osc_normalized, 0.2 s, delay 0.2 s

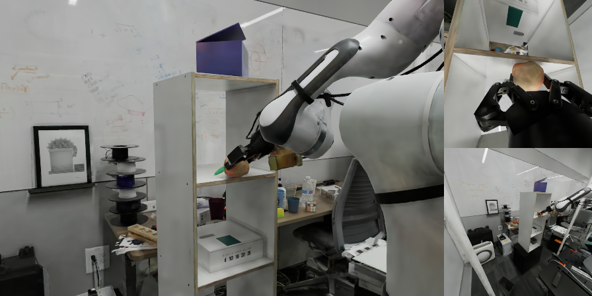R 615 -122 36, 76 22 -61, -28 96 0, 73. Camera -154 366 184, 86 -49 -10, -50 -87 0

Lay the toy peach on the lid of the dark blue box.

[-0.013, -0.003, 0.011, 0.000, 0.000, 0.000, 0.24]
